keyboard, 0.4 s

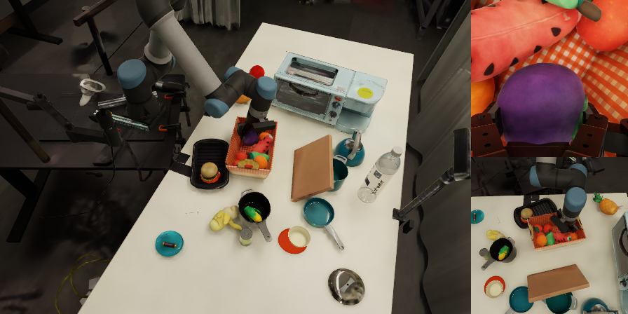R 59 994 845, -17 98 3, -93 -15 -33, 56. Camera 1056, 0 80 59, 100 0 0

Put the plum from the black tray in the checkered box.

> r1 x39
